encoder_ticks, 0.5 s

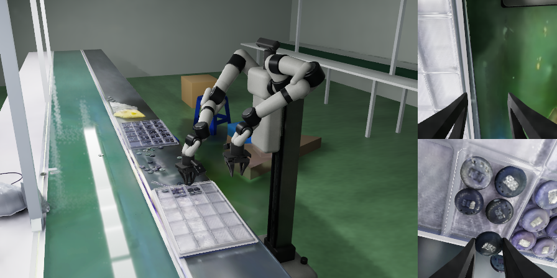R joints -43 -25 -65 -46 -38 44 -73, 460 174 47, 0 0 -100, 97 26 0, 27. L joints -62 90 -82 -121 -5 19 -54, 301 332 131, 0 0 -100, -100 5 0, 41. Camera 939 1685 828, -33 -88 -34, -93 36 0
1563,1765,1303,1520,1621,2550,1221,27,1343,3077,1111,667,1997,2264,1439,41

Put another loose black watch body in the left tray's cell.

1570,1765,1308,1529,1616,2541,1231,19,1343,3077,1111,667,1997,2264,1439,42
